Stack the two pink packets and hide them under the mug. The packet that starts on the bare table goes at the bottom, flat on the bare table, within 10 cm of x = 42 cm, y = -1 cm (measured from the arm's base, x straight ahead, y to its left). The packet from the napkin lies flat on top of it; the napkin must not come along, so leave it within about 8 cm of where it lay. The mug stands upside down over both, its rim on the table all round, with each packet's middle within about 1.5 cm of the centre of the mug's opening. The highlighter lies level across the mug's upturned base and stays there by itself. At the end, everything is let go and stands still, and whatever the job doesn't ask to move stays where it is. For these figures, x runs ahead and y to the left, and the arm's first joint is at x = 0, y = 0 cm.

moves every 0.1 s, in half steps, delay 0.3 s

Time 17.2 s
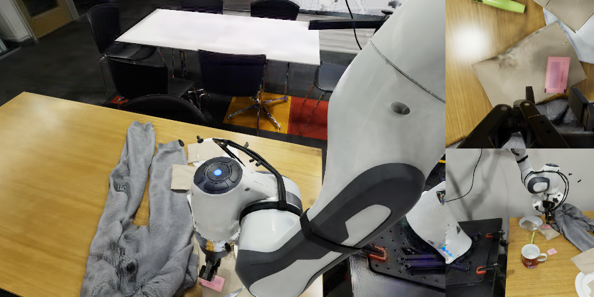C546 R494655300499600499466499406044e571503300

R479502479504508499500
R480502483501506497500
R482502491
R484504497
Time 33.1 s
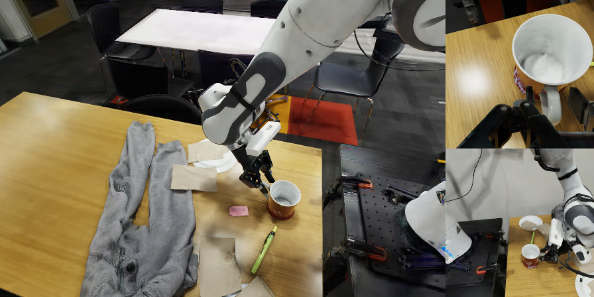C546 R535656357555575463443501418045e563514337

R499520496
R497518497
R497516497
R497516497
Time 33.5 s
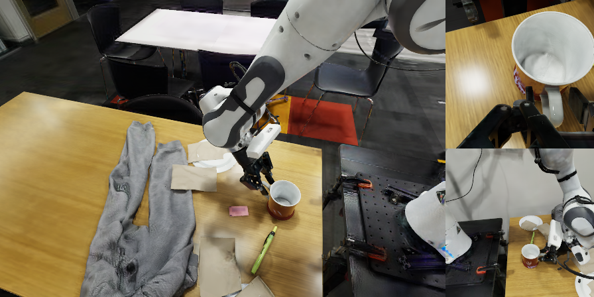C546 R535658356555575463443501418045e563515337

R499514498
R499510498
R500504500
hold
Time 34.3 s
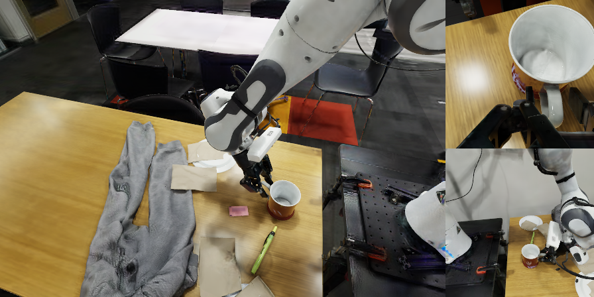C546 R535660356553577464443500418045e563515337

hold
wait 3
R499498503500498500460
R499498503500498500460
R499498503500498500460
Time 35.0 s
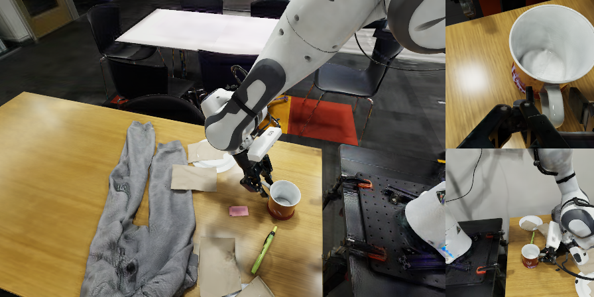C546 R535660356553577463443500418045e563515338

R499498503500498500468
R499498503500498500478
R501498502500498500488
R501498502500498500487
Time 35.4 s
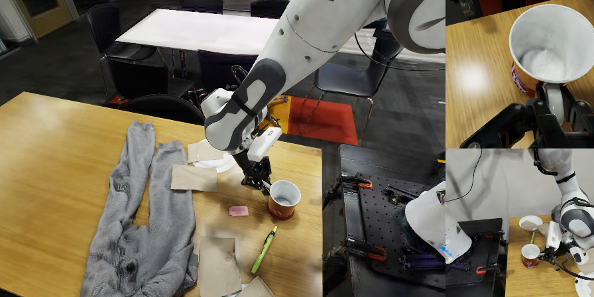C546 R535660356553577463443500418018e563515338

R501498502500498500487
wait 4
R500478500506508505490
R500458500509516508490
R502442499516528516490
R507430496519542521490
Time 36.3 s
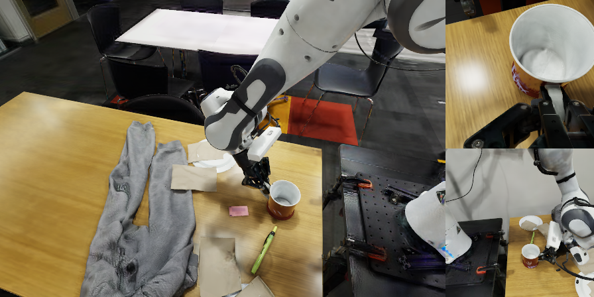C546 R534660356553577464444499417013e563514338

R512428490522550524490
R517430486524552524490
R520440485526554523490
R520448483528554521490
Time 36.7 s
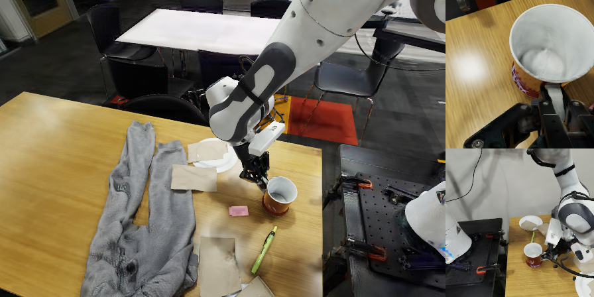C546 R532655358542583465436500423013e567508337

R518456484529554520490
R516460484531554518490
R515464487531554518490
R515468489530554516490
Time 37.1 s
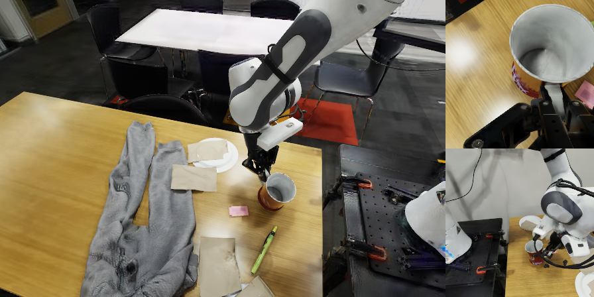C546 R531648359524592469420500439013e577496334

R515470493531554513490
R515474495533554513490
R511476496533554511490
R512480498535554510490
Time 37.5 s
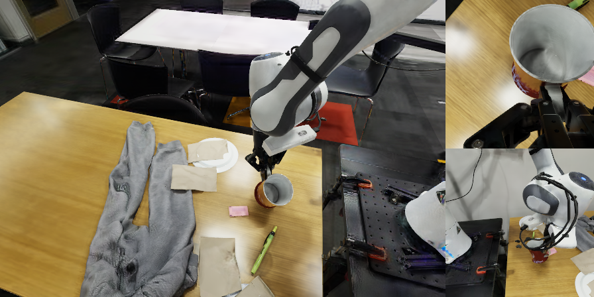C546 R531645359510598481409501459013e584489329

R513482500536552507490
R512484505535552506490
R510486505535550504490
R509488508537550503490
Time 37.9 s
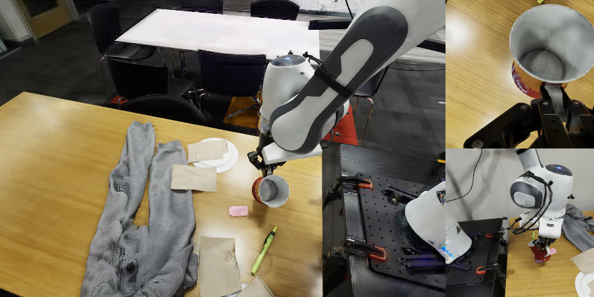C546 R531643360502600497402501482013e587486323

R506494513538550501490
R504500518541550497490
R502506525542550495490
R501508529544550492490
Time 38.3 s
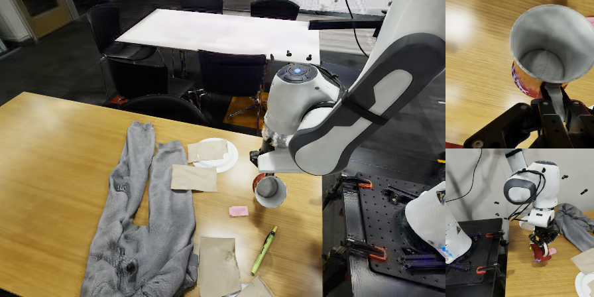C546 R532641359503599513400502505013e588486312

R496508533543550489490
R490504535544550488490
R484504536544550486490
R484504535543550484490
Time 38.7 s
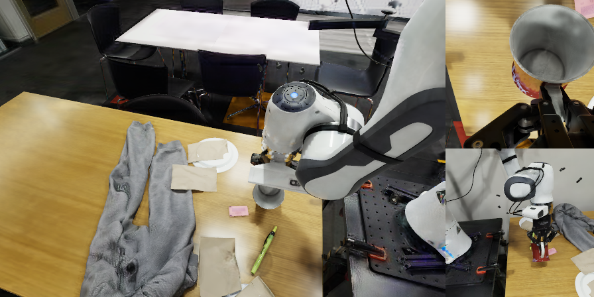C546 R534642358510596527404502528013e585491297

R483506533543550482490
R482508531540550481490
R484512528540548479490
R483516524537548478490
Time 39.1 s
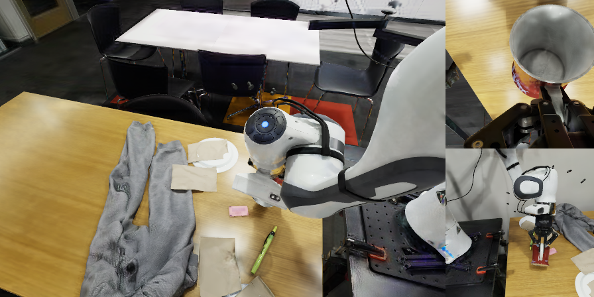C546 R535643360526588539413504549013e581501283

R483520520533544479490
R485524517527540481490
R486524515522532485490
R487522512517528488490
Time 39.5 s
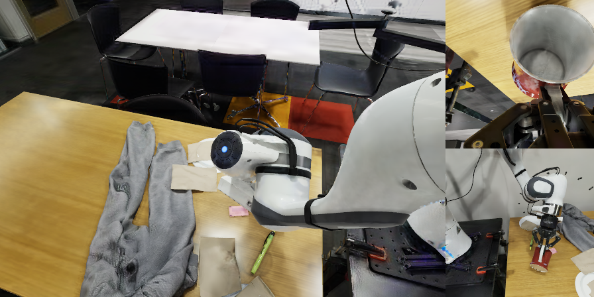C546 R535645362544577545426503567013e575515275

R490518507514524491490
R490518503509520495490
R492518501505514496490
R494512500504512499490
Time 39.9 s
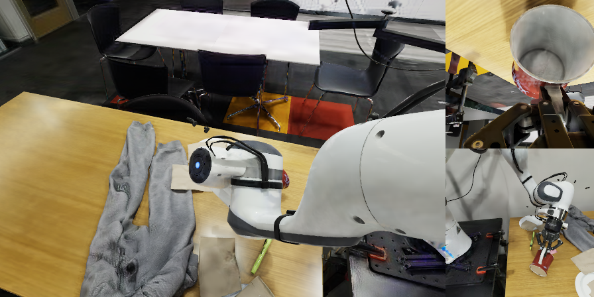C546 R535648364557568546436502577013e569526274

R495508497504510499490
R495504497502508499490
R494502495502508499490
R497502497502508499490
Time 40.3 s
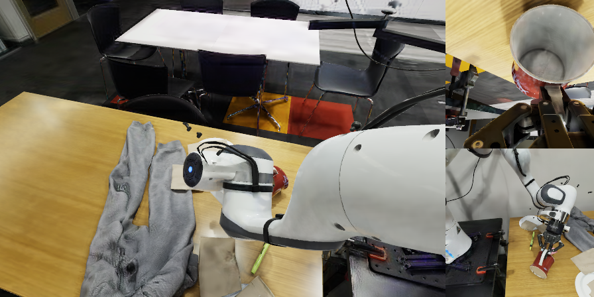C546 R534650364560566545439501579013e567530275

R497500497503508501490
R497502499503508501490
hold
hold
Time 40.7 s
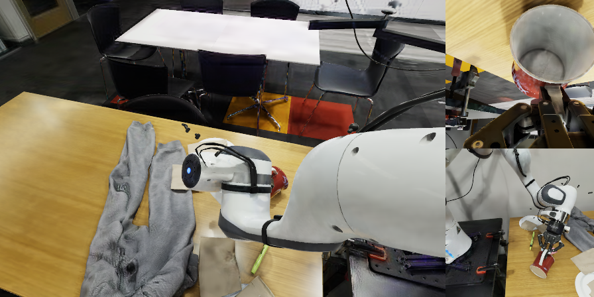C546 R534650364560566545440501580013e566531275

hold
hold
hold
hold
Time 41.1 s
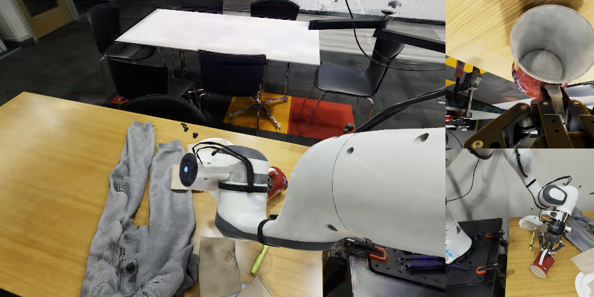C546 R534650364562565544442500581013e566531275

R500500500500498500515
R500500500500498500515
R500500500500498500515
R501498502500498500507
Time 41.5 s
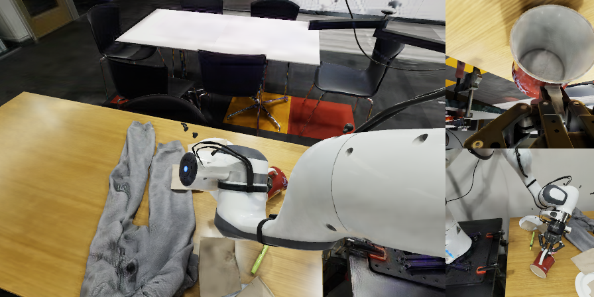C546 R534650364562566544442500582013e566532275

R500500500494498508500
R500500500488498516500
R500500500478498530500
R506498498470496539500
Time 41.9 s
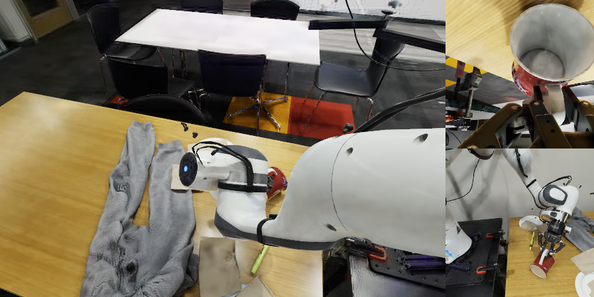C546 R534650364562566544442500582029e566531276

R512498490464496545500
R515496483458498547500
R518496477456498547500
R517496476457498549500
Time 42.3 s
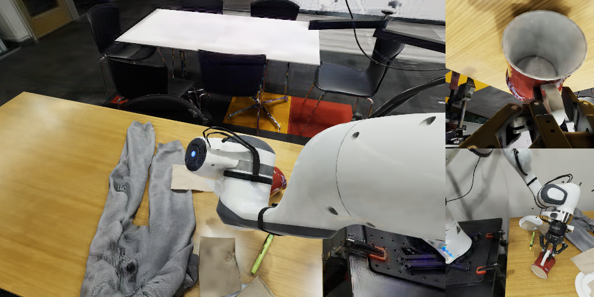C546 R531651366553575540442497582029e567527277

R515496474455498550500
R512492471455496550500
R509492470457496549500
R507490470457496551500
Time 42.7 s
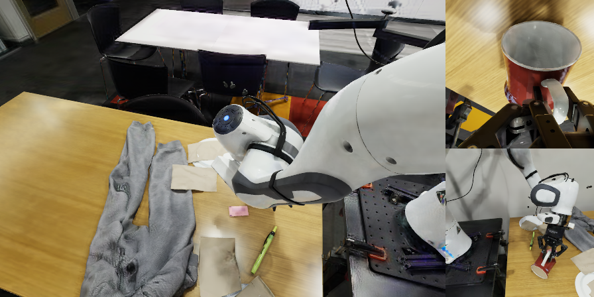C546 R532651367534590527443497582029e569515284

R507490470459496551500
R507488470461496550500
R506486473463494549500
R505486475467494548500
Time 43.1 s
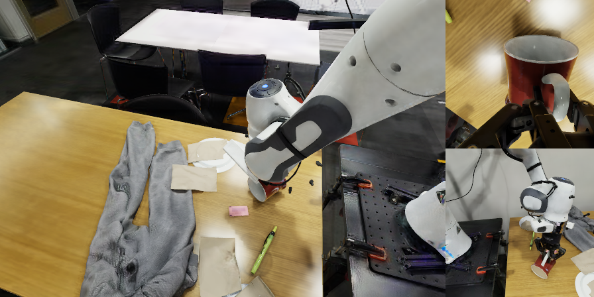C546 R532652367512599509443499582029e572502301

R505484482469494548500
R500500500500500500500
R500500500500500500500
R502498506
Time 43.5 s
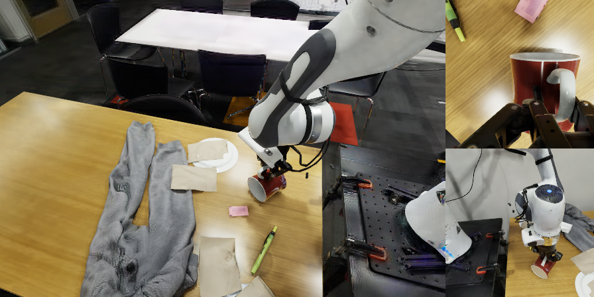C546 R533652366492599492445502583029e576495318

R502498506
R504498505
R503500503
R503500503
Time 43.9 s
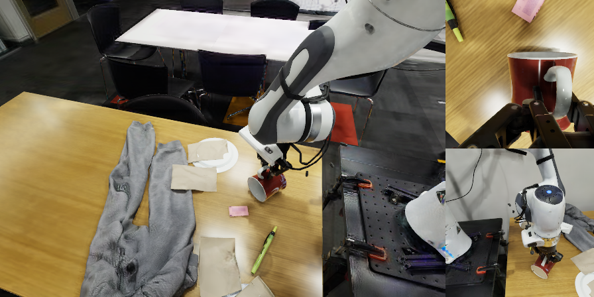C546 R533652367491599492445502584029e576495319

R504494501497498505500
R504488501491498511500
R503486497484498522500
R502482493479496532500
R501480489475496539500
R500478487473496542500
R501480483475494541500
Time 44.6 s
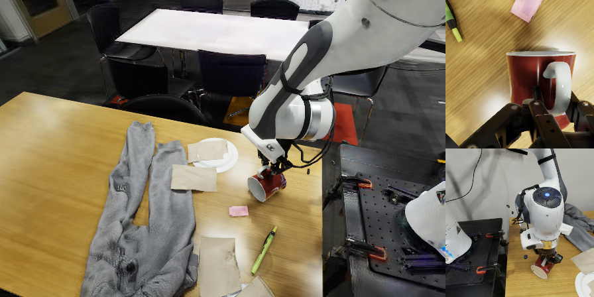C546 R533652367487598489446502584029e577494322

R500480481475494541500
R502482479477494541500
R502482479477496541500
R502486480477496541500
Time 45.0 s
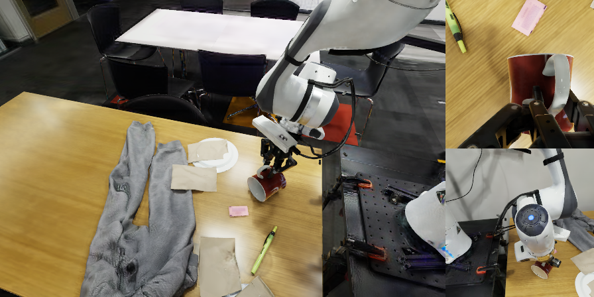C546 R533652367470592476445503583029e579493330

R503490482477498541500
R504496486479498540500
R505502488479498540500
R505506488480498538500
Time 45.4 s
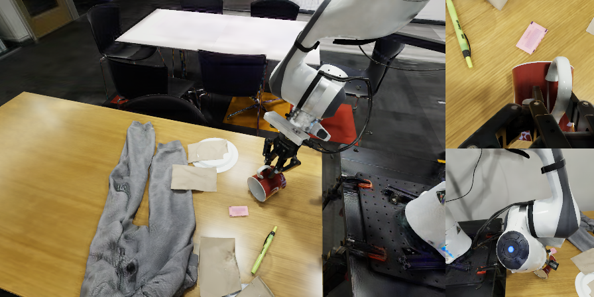C546 R533650366453581464443503582029e581494338

R501508491480498538500
R496510495485498532500
R493510498487498525500
R493510498495500516500
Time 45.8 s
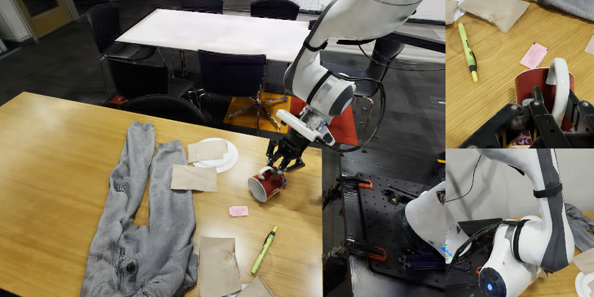C546 R534649364440566455442503581029e581497346

R492508496497498511500
R492504494500498506500
R492502494
R494500494
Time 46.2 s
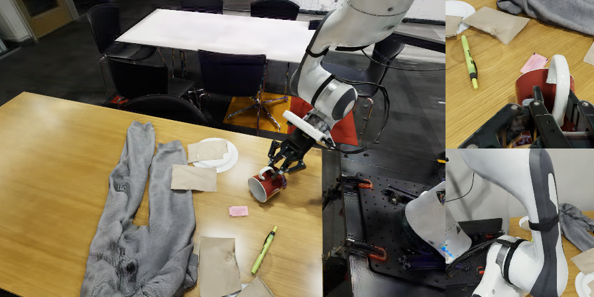C546 R534650364433556451442502581029e580502353

R496500495
hold
hold
hold
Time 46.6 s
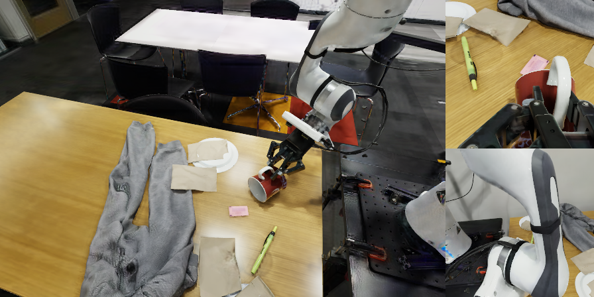C546 R533650364433555450441502581029e579502353

hold
hold
hold
hold
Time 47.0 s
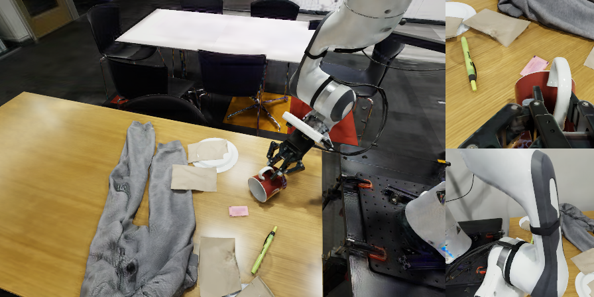C546 R533650364432554450441501581029e580503354

R501500497500500500472
R501500497500500500472
R501500497500500500475
R501500497500500500485
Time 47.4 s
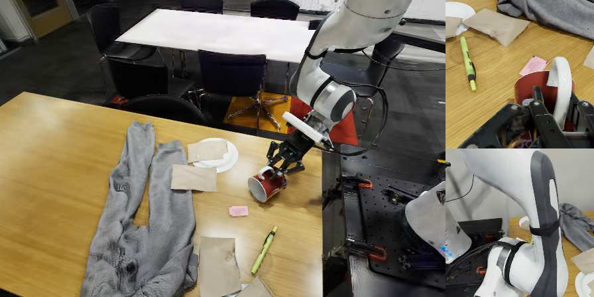C546 R533651364432554450441501581027e580503354

R502500499500500500487
R502500499500500500487
R502500499500500500487
hold
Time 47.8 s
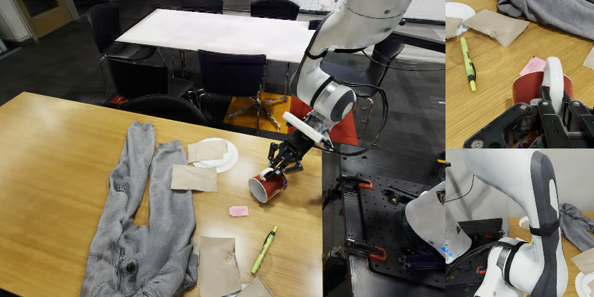C546 R533650364432554450441500581014e580502353

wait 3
R501484497506500492490
R499466496510498486490
R491458490521494472490
R482450483530492461490
R471448474534492454490
R466448467535492451490
R461454462535492453490
R461462462536492455490
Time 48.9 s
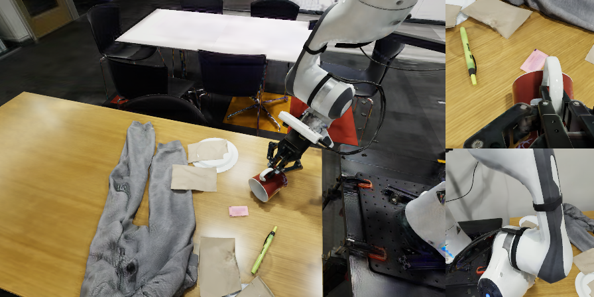C546 R532650363440565454439500579014e581498347

R458472467537494457490
R457478470539494458490
R448484475540494460490
R440486477543494463490
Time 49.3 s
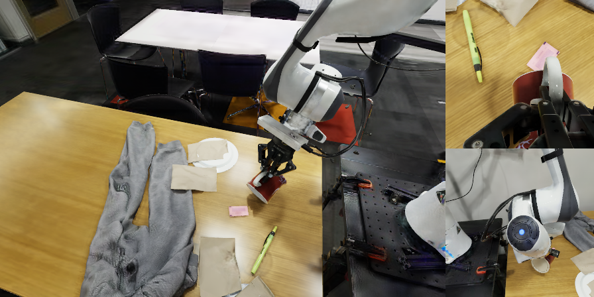C546 R527647357461585464434502575014e583491333

R433490479544494465490
R429496483546496467490
R428504485548496466490
R426508486550494467490
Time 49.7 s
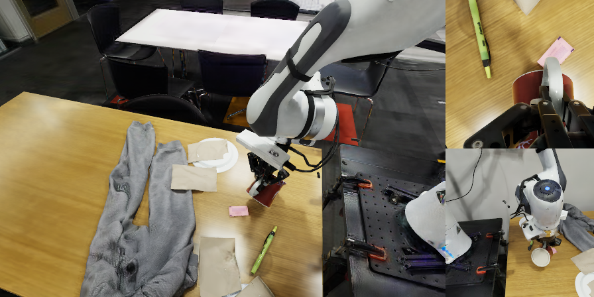C546 R524647350484596478430505571014e582490322

R426512484549494468490
R426514484548494466490
R436506495537496478490
R435504502538496480490
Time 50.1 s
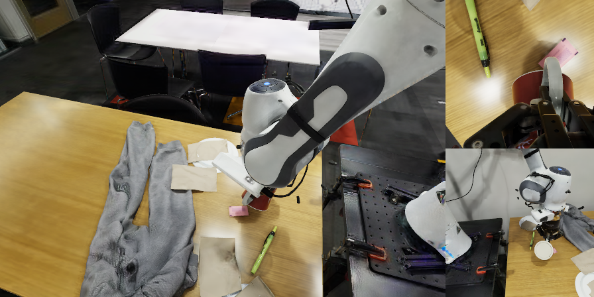C546 R518648345504600497428504569014e578494307

R440502502534494481490
R444496501534494481490
R444496497532494481490
R446494496531494484490
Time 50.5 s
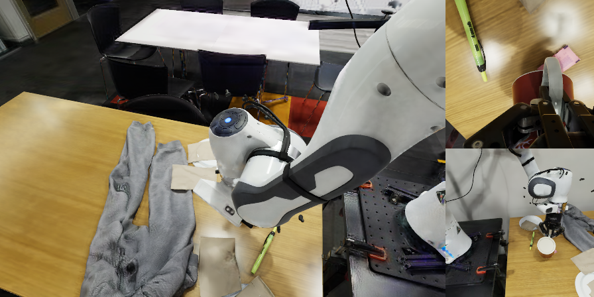C546 R514652341518597514426504567014e573504293

R450492495531494486490
R451492497529494487490
R456488499524496490490
R458486501526494490490
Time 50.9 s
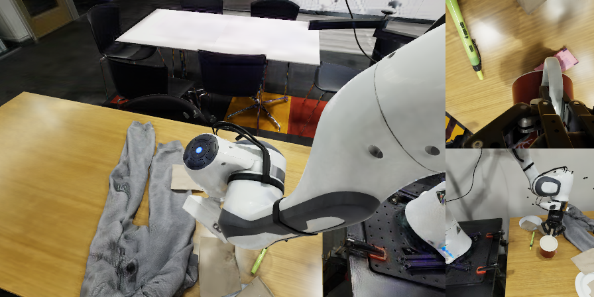C546 R511654340528593526425505566014e570512285

R461486502528494489490
R463482501525494492490
R462480499520496496490
R464478499515496500490
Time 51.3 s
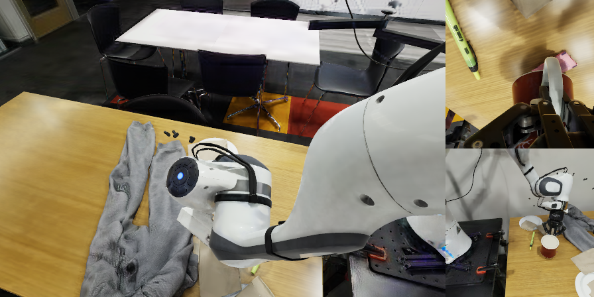C546 R510656339534588534424505564014e568519281

R466474500511498503490
R469472501511498503490
R472470498509498503490
R475476495507498502490
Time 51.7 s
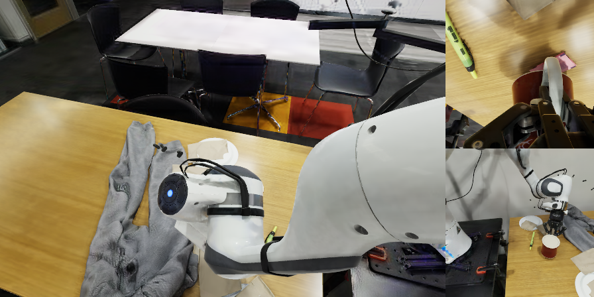C546 R509658339537584539423505564014e567523278

R486484494
R494494495
hold
R503502503
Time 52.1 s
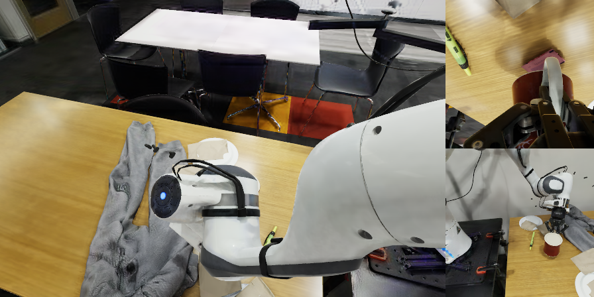C546 R505654339536583542423501563014e568524278

R503502503
R503502503
R503502501
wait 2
R496518493
R492532488
R486542483
R484540482
R483540486
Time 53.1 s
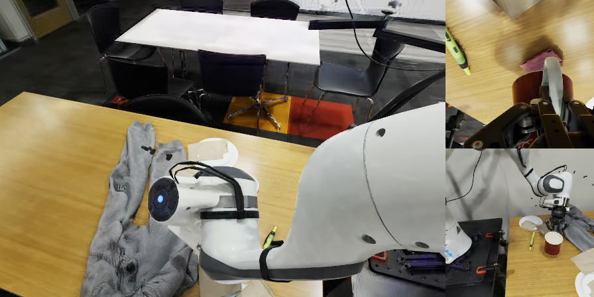C546 R505654339536583543422501563014e568524277

R484538490
R485536492
R486534490495502504490
R486534490495502506490
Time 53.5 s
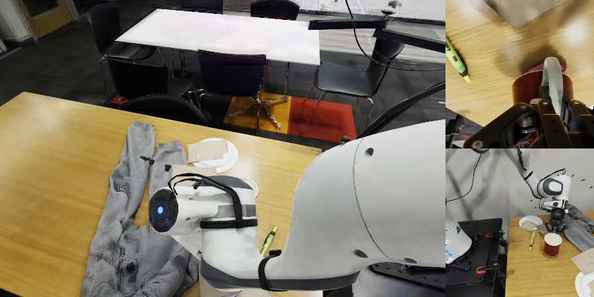C546 R505658338537582545422501562014e567527277

R486534488495502506490
R486532488495502506490
R484532488495502506490
R484528490494502506490
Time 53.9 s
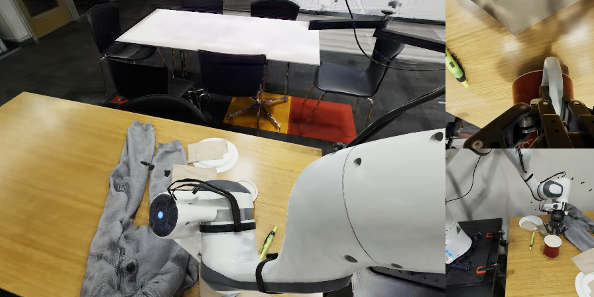C546 R505661338537581545422501562014e566530277

R484524490494502506490
R484520490494502506490
R484518488494502506490
R484518488494502506490
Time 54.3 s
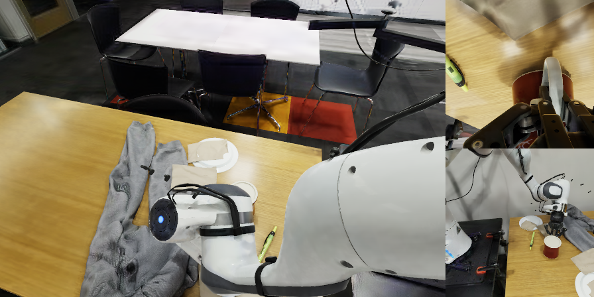C546 R505663338538581546422501562014e565531277

R486518488494502506490
R489516491495502506490
R492510496
R496506499
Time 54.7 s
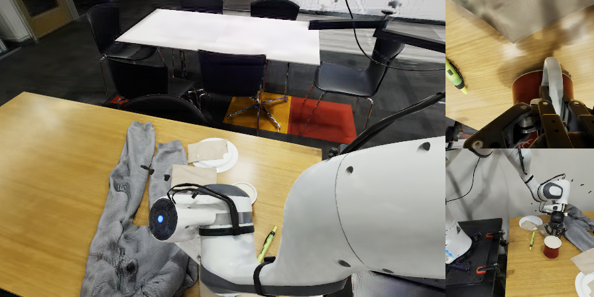C546 R504664338537581545422501563014e565531277

R497504499
R497504499
R497504499
R497504499
R497504499
R497504499
R497504499
R497504499
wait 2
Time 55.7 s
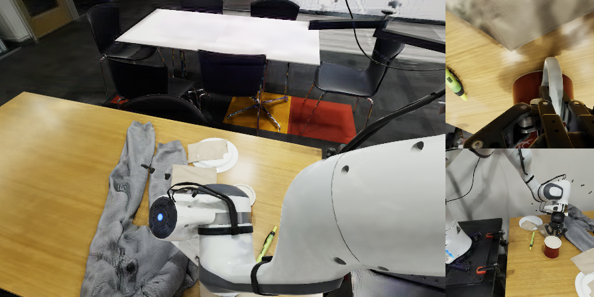C546 R503665337536583543423501564014e564532278

hold
R502504499500498500523
R502502499500498500523
R502502499500498500522
R507496502499500498513
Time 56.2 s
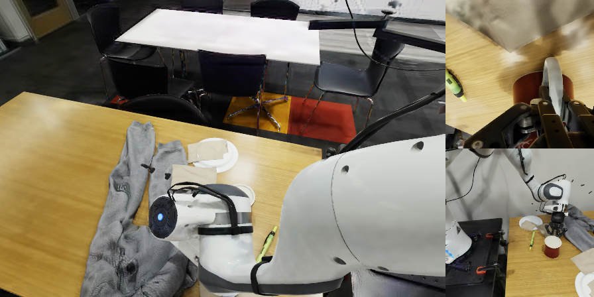C546 R503665337536583543423500564014e564532278

R494466489499500498505
R481438474
R495422458489498506500
R520410443476496512500
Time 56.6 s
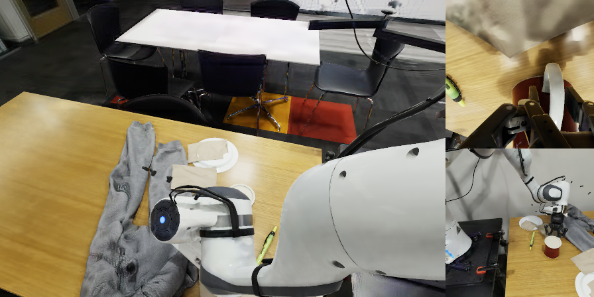C546 R502667337535583543422500563036e564532277

R560422437469496516500
R594436439464494518500
R611452448466496517500
R626466447466494517500
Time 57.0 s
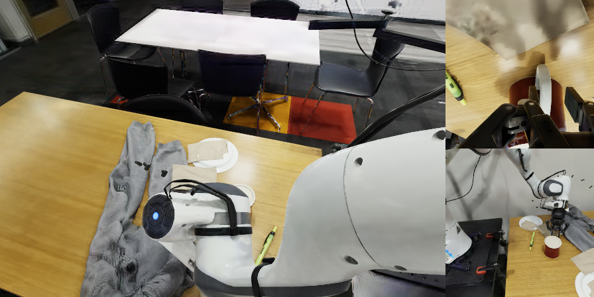C546 R498661332529587540421498561037e566527277

R625472446466494517500
R620476447467494517500
R599474456474494510500
R587474462476494510500
